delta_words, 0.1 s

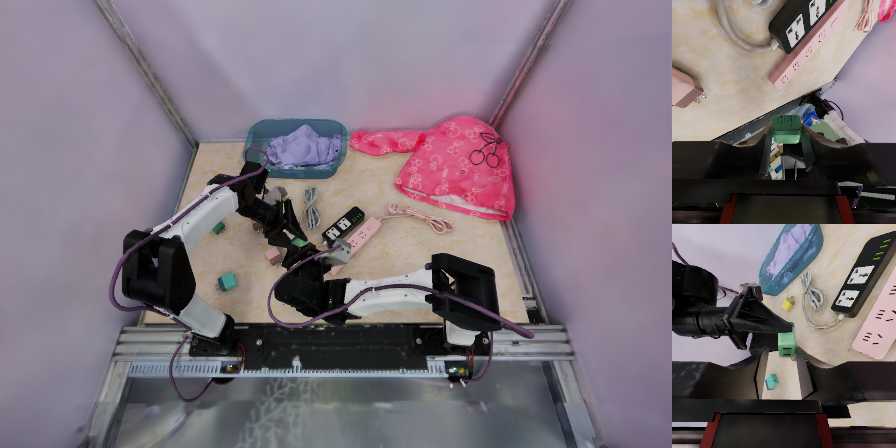R -122 700 318, -15 24 96, 65 75 -8, 44. L -129 714 351, 66 75 -7, 74 -63 26, 41. Camera 856, -3 87 49, 100 3 0

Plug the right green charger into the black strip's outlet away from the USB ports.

R left 2 down 13 away 5 tipright 1 close 1 L left 1 down 1 near 4 tipnear 1 close 15
